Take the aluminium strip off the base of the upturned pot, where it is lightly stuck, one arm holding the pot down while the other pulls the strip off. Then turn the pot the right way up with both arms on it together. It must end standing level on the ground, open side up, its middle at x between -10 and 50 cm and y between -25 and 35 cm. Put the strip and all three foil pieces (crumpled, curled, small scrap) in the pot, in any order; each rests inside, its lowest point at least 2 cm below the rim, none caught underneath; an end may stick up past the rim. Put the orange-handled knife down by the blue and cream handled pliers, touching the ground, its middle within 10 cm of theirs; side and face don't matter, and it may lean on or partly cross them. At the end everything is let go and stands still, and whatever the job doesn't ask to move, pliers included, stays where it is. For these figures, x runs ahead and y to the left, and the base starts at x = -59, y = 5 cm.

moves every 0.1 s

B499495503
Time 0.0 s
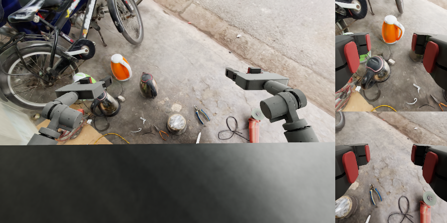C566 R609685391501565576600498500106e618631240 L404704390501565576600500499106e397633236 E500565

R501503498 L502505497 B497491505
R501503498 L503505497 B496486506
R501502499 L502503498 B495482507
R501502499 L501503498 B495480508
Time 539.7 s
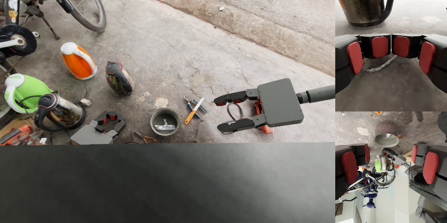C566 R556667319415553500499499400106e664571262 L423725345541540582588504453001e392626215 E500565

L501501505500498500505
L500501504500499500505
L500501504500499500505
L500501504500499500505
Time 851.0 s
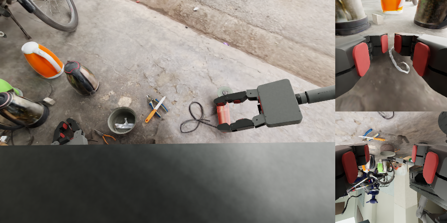C566 R562671323415553500500500400106e669575266 L349728333454532583588503548016e389629216 E500565

L500500501500500500506
L500500501500500500511
L500500500500500500508
hold
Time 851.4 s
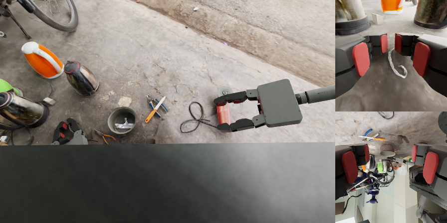C566 R562671323415553500500500400106e669575266 L349728333454532583588503548024e389629216 E500565

hold
L500500500500500500513
L500500500500500500510
hold
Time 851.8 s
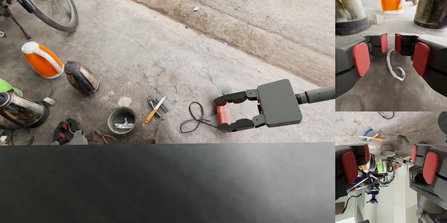C566 R562671323415553500500500400106e669575266 L349728333454532583588503548018e389629216 E500565

hold
L500499500500500500512
L500499500500500500513
hold
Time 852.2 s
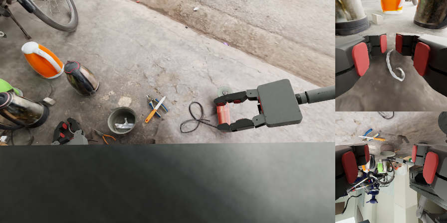C566 R562671323415553500500500400106e669575266 L349728333454532583588503548022e389629216 E500565

hold
L500500500500500500506
L500500500500500500519
L500500500500500500510
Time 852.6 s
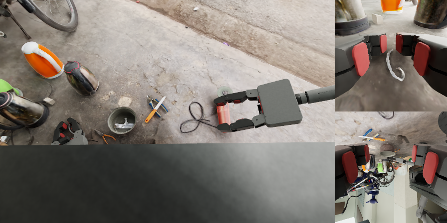C566 R562671323415553500500500400106e669575266 L349728333454532583588503548027e389629216 E500565

hold
hold
L500500500500500500511
L500500500500500500513
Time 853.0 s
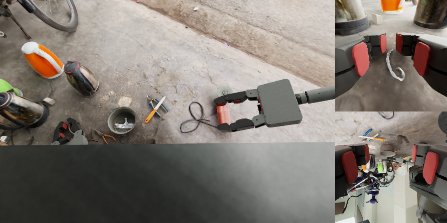C566 R562671323415553500500500400106e669575266 L349728333454532583588503548027e389629216 E500565

hold
hold
L500500500500500500513
L500500500500500500510
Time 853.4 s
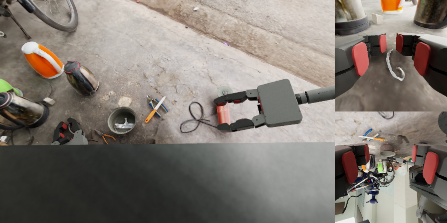C566 R562671323415553500500500400106e669575266 L349728333454532583588503548027e389629216 E500565

hold
hold
L500500500500500500510
L500500500500500500514
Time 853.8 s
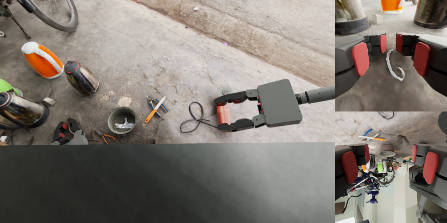C566 R562671323415553500500500400106e669575266 L349728333454532583588503548028e389629216 E500565

hold
L500492500499500500540
L500485500499500500540
L500485499499500500540
